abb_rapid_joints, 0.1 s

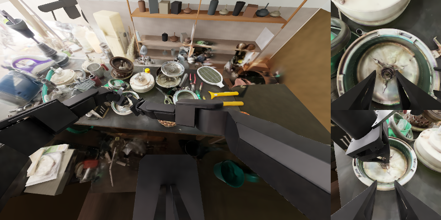R joints -46 -8 93 -56 -57 -17 18, 556 240 66, 46 64 -62, 81 -59 0, 40. L joints 39 -44 -60 64 54 -18 -41, 613 317 47, 36 -24 -90, -57 -82 -1, 45. Torso joints 20. Base. Camera 216 25 600, 50 0 -86, 0 -100 0
T_ROB_R: MoveAbsJ [-46.3,-8.4,92.7,-56.1,-56.6,-17.3,18.3], vmax, fine, tool0;
T_ROB_R: g_MoveTo 39.7;
T_ROB_L: MoveAbsJ [39.3,-44.1,-59.8,63.8,53.9,-17.5,-40.9], vmax, fine, tool0;
T_ROB_L: g_MoveTo 44.8;
Set_torso [20.0];
Set_base [0.0,0.0,0.0];

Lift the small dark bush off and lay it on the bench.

T_ROB_R: MoveAbsJ [-46.3,-8.5,92.7,-55.9,-56.6,-17.2,18.2], vmax, fine, tool0;
T_ROB_R: g_MoveTo 40.2;
T_ROB_L: MoveAbsJ [39.3,-44.0,-59.9,63.6,53.9,-17.5,-40.9], vmax, fine, tool0;
T_ROB_L: g_MoveTo 46.2;
